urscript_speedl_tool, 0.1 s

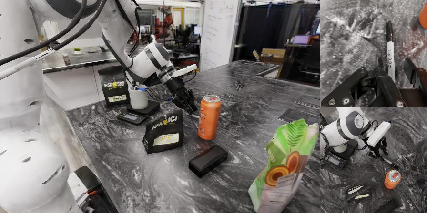R 136 350 627, 53 73 -43, -62 -1 -79, 33. Camera 382, -1 46 89, 100 3 0

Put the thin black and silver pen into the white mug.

speedl(in_tool([-0.010, 0.000, 0.015, 0.00, 0.00, 0.00]), a=5)
rq_move(156)
